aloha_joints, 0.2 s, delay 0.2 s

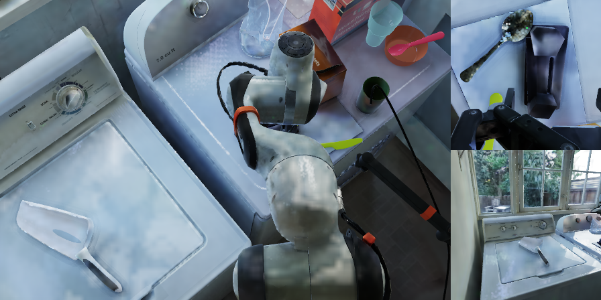R joints -35 33 -9 -91 6 124 68, 515 -466 100, 1 0 -100, 91 -41 0, 84. Camera 216 -5 1295, 25 -24 -94, -68 -73 0
[-0.614, 0.583, -0.151, -1.593, 0.111, 2.172, 1.179, 1.00]

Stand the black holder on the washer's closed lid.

[-0.602, 0.590, -0.158, -1.583, 0.106, 2.163, 1.199, 1.00]
